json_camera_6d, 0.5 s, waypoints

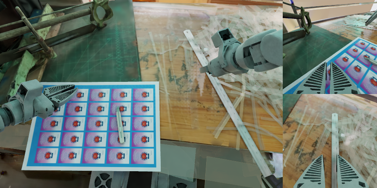R 249 -99 844, -10 1 99, 93 -35 10, 41. L -255 -17 828, 55 -33 77, 75 61 -28, 11. Camera 802, -4 -39 -92
{"right": {"position": [0.249, -0.099, 0.844], "rotation": [-0.351, -0.936, -0.027, 0.931, -0.352, 0.098], "gripper": 0.041}, "left": {"position": [-0.255, -0.017, 0.828], "rotation": [0.373, -0.725, -0.579, 0.745, 0.606, -0.278], "gripper": 0.011}}

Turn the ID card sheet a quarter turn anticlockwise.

{"right": {"position": [0.193, -0.064, 0.824], "rotation": [-0.397, -0.907, -0.140, 0.902, -0.414, 0.126], "gripper": 0.035}, "left": {"position": [-0.265, -0.017, 0.832], "rotation": [0.334, -0.754, -0.565, 0.796, 0.547, -0.260], "gripper": 0.011}}
